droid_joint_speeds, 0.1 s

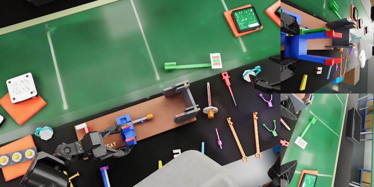R joints 3 -7 -47 -129 30 48 93, 377 -444 242, 76 32 -57, 37 -93 -4, 92. L joints -6 44 -38 -102 12 7 -50, 314 24 73, 0 -87 -50, -100 -1 1, 52. Camera 153 38 1142, 28 -9 -96, -32 -95 0

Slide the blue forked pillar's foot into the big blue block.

[0.00, 0.00, 0.00, 0.00, 0.00, 0.00, 0.00, 0.00, -0.03, -0.05, -0.03, 0.09, -0.03, -0.04, -0.01, 0.59]
